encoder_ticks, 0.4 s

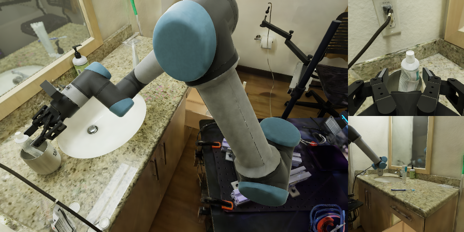R joints -209 -55 101 -170 -24 -48, 0 745 143, -69 63 -34, 70 71 -11, 59. Camera -353 322 618, 67 -1 -74, -1 -100 0
-328,1427,3201,115,1777,1507,59

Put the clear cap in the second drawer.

-358,1373,3227,204,1789,1436,46
